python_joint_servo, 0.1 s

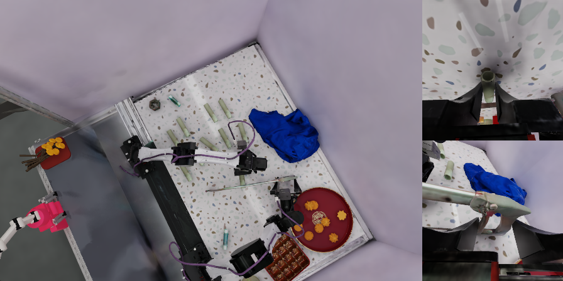R joints 0 127 69 48 -59 -32, 530 -169 100, 51 86 -9, 80 -44 40, 73. L joints -38 149 136 -77 -1 -103, 383 -34 18, 2 1 -100, 91 -42 1, 25. Camera 219 -13 1434, 9 13 -99, 84 -54 0
right.servo_j([0.000, 2.213, 1.208, 0.837, -1.030, -0.561])
right.gripper.move(0.073)
left.servo_j([-0.661, 2.596, 2.381, -1.342, -0.020, -1.803])
left.gripper.move(0.025)

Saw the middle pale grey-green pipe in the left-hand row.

right.servo_j([-0.042, 2.316, 1.425, 0.684, -1.042, -0.631])
right.gripper.move(0.030)
left.servo_j([-0.663, 2.594, 2.364, -1.331, -0.012, -1.807])
left.gripper.move(0.000)
